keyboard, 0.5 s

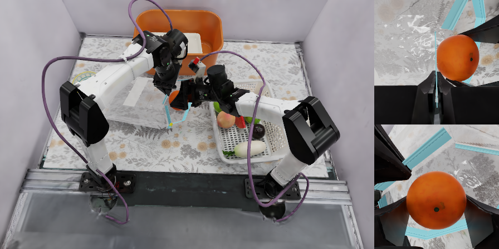R -18 713 469, -85 41 34, 52 55 65, 73. L -54 668 478, 13 95 28, 95 -3 -33, 1. Camera 853, 2 89 46, 100 -2 0

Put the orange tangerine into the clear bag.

R> a2 f1 z13 L> a2 f2 w1 j1 x1
